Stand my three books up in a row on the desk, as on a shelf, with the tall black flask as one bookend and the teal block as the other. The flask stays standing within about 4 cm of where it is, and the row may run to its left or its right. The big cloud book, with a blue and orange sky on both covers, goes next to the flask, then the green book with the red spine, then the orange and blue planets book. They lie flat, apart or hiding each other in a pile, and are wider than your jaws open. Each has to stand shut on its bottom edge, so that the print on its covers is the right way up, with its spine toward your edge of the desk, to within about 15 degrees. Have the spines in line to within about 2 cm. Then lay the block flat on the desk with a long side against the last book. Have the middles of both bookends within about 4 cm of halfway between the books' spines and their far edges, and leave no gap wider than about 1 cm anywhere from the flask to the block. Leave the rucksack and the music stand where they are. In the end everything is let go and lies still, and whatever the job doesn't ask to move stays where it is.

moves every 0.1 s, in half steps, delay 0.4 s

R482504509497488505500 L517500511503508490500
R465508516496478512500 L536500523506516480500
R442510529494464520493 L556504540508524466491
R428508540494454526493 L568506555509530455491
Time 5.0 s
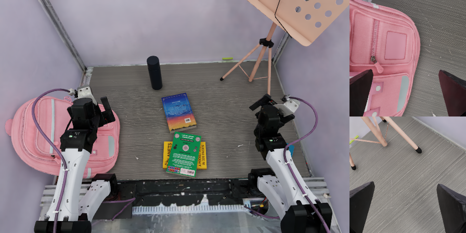C560 R593694371552525581576530442087 L416684361474553581594496533086

R422500548494452529489 L575508570510530449487
R419486553497452532494 L578510576509530446493
R415476557501452534491 L585512579509532446489
R414474559500454536495 L586512578508530446493
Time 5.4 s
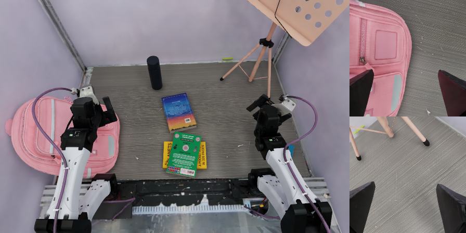C560 R587698372539532586581532451081 L421685364486555582596486525079

R412474558498454535491 L588510579508530446488
R410472562499456538494 L588508579508530446492
R409472564497456537491 L590514580505532446488
R409474564496456538495 L592514579502532447493
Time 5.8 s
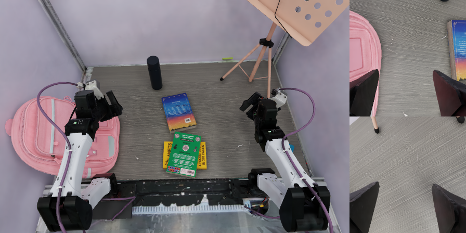C560 R577702379515544588585540466071 L432691374510559580593465514067

R408472565496458538491 L593514577502534447489
R405470566498458539494 L591508576502534447493
R405472566498458539491 L595502578502536447493
R403474567495458540495 L596498576502536447500
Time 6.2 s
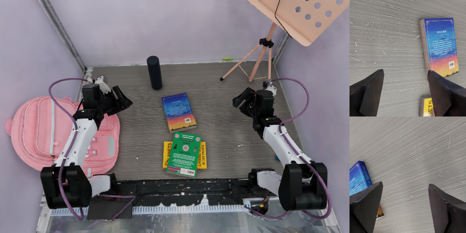C560 R567704385493552585583550476063 L441697383530558576584447507055

R401476566495458540492 L591502571500536448500
R398476563492458541495 L588510565497536449500
R398478558492458541494 L582520564497534453500
R402482555490458542500 L575528563498532456500
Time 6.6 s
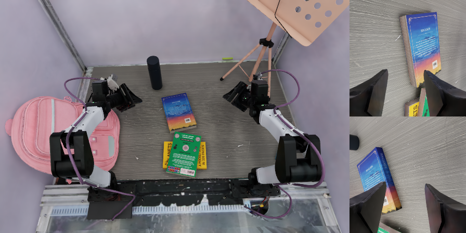C560 R556707393470557576577562484053 L451707393551555566571429504046

R404486552487458543500 L570536556499526466500
R408490547483458543500 L564540551501520476500
R411496542481458542500 L548522534506514485500
R415500535476458542500 L536506523507510490500
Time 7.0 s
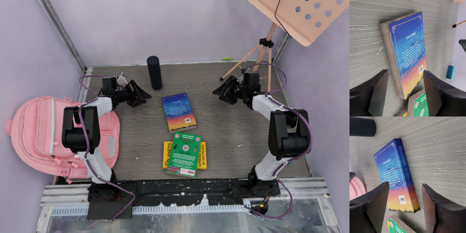C560 R542711403445556561566575490045 L463717405571546553553415503045

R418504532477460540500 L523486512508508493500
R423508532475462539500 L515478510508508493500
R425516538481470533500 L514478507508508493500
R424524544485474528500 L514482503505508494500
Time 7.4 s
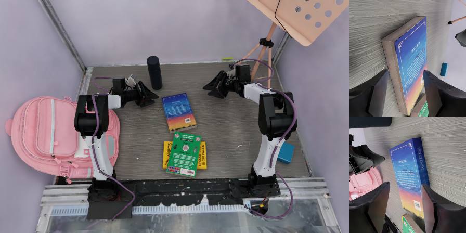C560 R533714412428551547555583492045 L469727410577543547547412505045

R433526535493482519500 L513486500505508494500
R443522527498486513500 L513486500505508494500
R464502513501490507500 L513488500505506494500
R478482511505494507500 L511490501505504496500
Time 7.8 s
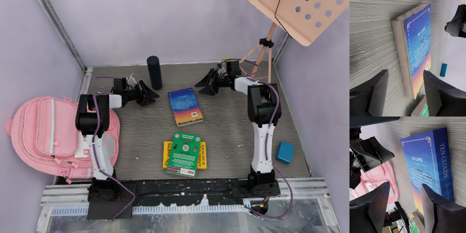C560 R523721420416544531543590489045 L469726411577542548546411503045

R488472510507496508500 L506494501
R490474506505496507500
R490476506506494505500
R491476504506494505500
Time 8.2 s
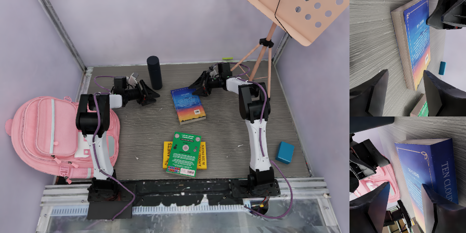C560 R516728423413542525540591486045 L471725411579540547545410501045

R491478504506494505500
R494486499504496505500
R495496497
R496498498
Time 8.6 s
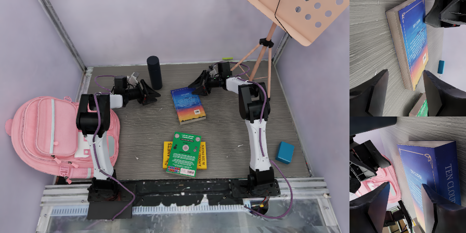C560 R515726424412541525539591487045 L471724411580538546543410499045

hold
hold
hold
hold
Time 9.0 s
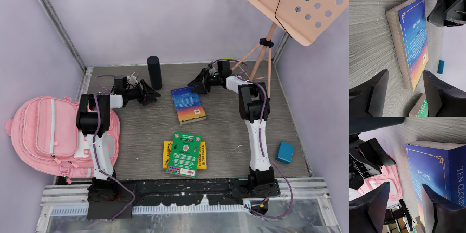C560 R515725424411539524538592490045 L471724411580538546543410499045

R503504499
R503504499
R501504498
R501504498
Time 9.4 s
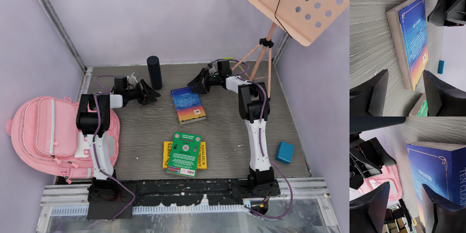C560 R514724424411539524537592490045 L471724411580538546543410499045

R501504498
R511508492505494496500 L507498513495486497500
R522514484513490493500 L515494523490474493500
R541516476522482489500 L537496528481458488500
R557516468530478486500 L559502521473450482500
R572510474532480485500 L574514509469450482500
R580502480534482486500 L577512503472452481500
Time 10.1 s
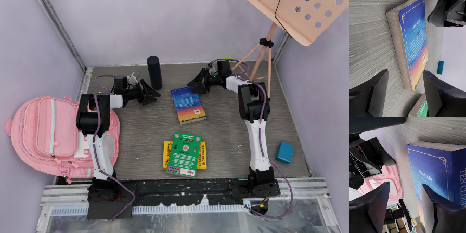C560 R514725424411539524538592493045 L472724413579538549542409502045

R565502488529490488500 L561518504480462487500
R549512492522494489500 L544530502487472491500
R524516492511498492500 L525536504493482496500
R506508496507500495500 L516544499496490500500
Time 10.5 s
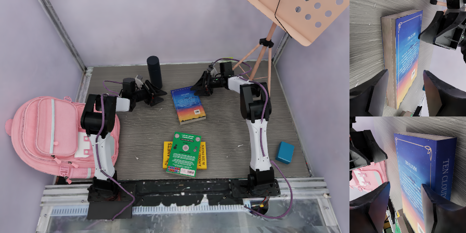C560 R521728421410540520542590508044 L483725413572541557534409522045

R497504496505502496500 L513534497496494503500
R496504495 L513522497
L510508498
R498490504505502496500 L506502501
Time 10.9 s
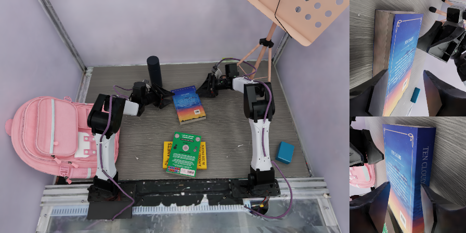C560 R525732419411541520544589514044 L490729413568542560529409530045

R499486506505502496500
R501486507
R501486507
R501486507
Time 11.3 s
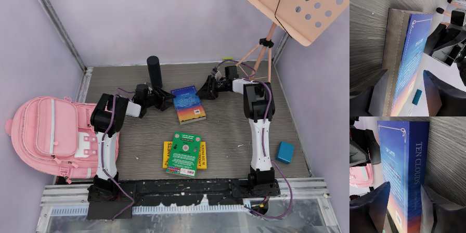C560 R525734418411541520544589514044 L491733413567544560530410532045

R501486507
R500484504
R500484504
R500484504 L500502496
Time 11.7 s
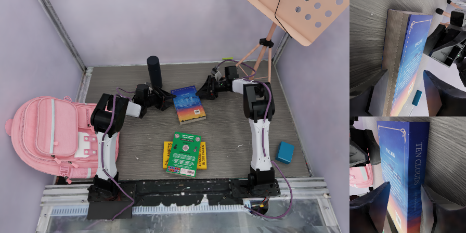C560 R525734418411542520545588514044 L491732413567543560530410532045

R501484503 L500502496
R499488502 L500502496
R499492502
hold
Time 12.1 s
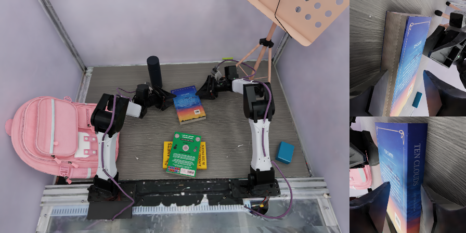C560 R525734418412543521546588514044 L491732413566543562530410531045

hold
hold
R498500504
R494500504
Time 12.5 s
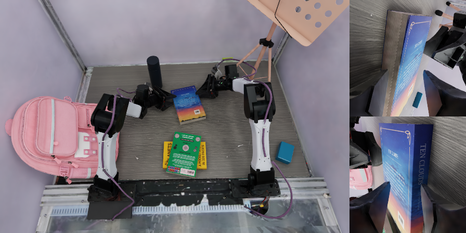C560 R525732419412543522546587514044 L491733413566543562530410531045

R489502503 L502496501
R482506500499498502500 L504494502
R479504494497496505500 L506486501502504496500
R475502487495494509500 L511480501503506495500
R470498480492492512500 L515474497504510493500
R464492475491490513500 L520468492506514492500
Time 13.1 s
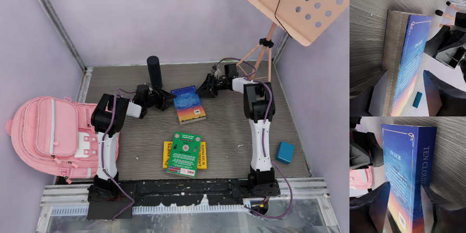C560 R525732419412543522546587515044 L491733413566543562530410531045

R459492466490492515500 L517470484506516492500
R455492457490494515500 L513472475505520491500
R451492446493496514500 L508472466505524491500
R450492436492498512500 L506474458504526493500
R448492431492500512500 L503474454505526494500
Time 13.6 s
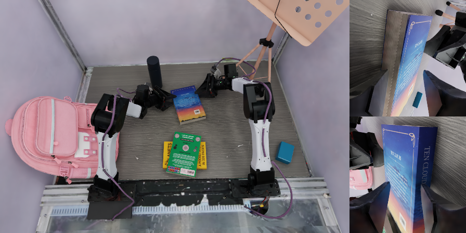C560 R524732419412543522546587515044 L491733413566543562530410531045

R448492431492500512500 L501470453507526495500
R448494431490500511500 L500468455507526495500
R450496432491498509500 L501466458507526495500
R454498436491498509500 L503464468509522496500
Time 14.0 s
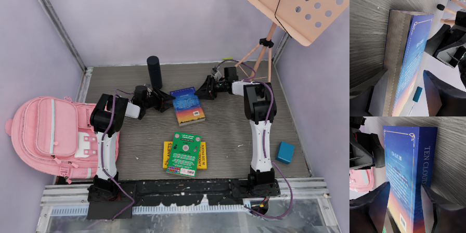C560 R523731416413541525546588514044 L490733410569543558529410531045

R460500441491496509500 L505464473506518496500
R467502454492496507500 L506466480506514496500
R473504464493494505500 L506468485505512498500
R481506472494496504500 L499470488505510498500
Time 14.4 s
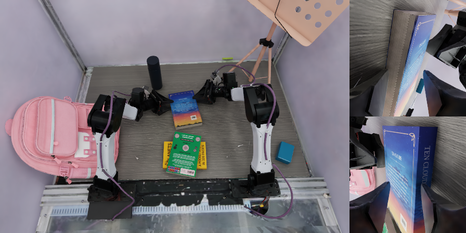C560 R521731410414542530546588511044 L488734406572543554531410530045

R490508479495496502500 L492472489504508500500
R499508484497498501500 L485472490504506500500
R509508491497502501500 L477474493
R513508493 L478474495503504499500
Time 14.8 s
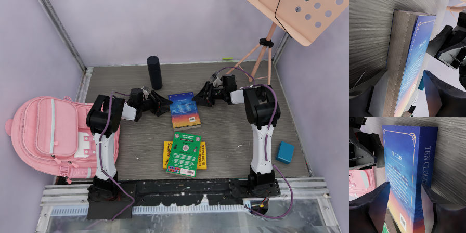C560 R520731407415542532547587511044 L487734405573543553532410529045

R514506494 L477472502
R514506494 L480472503
R511506492 L486470502
R511506492 L490470502506504501500
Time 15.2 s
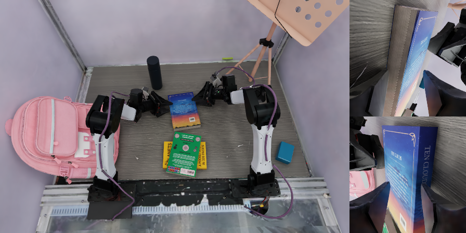C560 R520731407415542532547587511044 L486735403574544552533410529045

R510506494 L491468500506504501500
R510506494 L490468502506504501500
R510506494 L492470503505502498500
R510506494 L495482502
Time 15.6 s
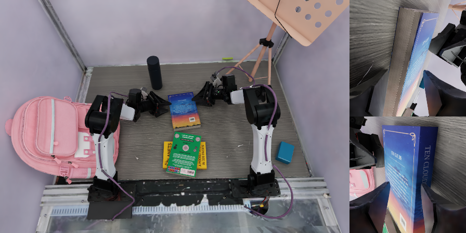C560 R520731407415542532547587511044 L485735403573544552533410530045

R508508493
R506506492 L501506498
R501504494 L501508498
L500506500
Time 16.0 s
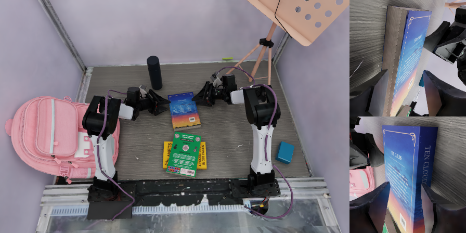C560 R520731407415542532548587511044 L484731404574543552533410527045

L500506500
L500506500
L500506500
L500506500
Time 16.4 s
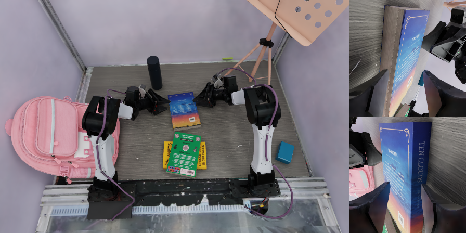C560 R521732406415543532547588509044 L484730403574542552533409527045

L500506500
L500506500
R498500504494500504500 L501502507502502496500
R496500507485500508500 L500496513505502494500
R496500525475498514500 L498496530508504488500
R495502545469498518500 L494492546513502484500
R499514564465498520500 L491490561514502482500
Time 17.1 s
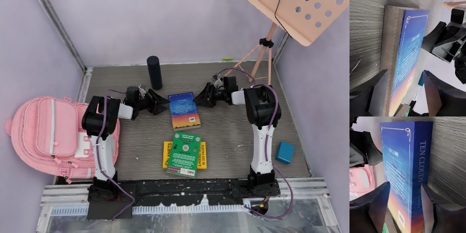C560 R521732406415542531547588509044 L484730403574542552533409527045

R502532562460500520500 L491488565516500481500
R500542549463500515500 L497488559514500485500
R495542540469500511500 L503492551514500487500
R490536524479500505500 L510496534509500491500
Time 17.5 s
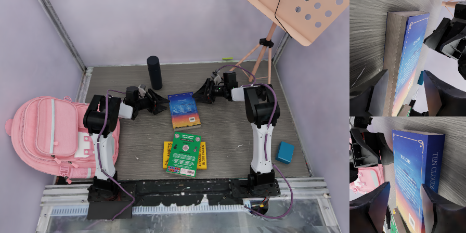C560 R520728412412537529541591506044 L483732406576539551530408526045

R489534512486498502500 L512498524505500494500
R493534501488498501500 L510494516
R492534498488498501500 L509490513
R493534496489498499500 L508490511
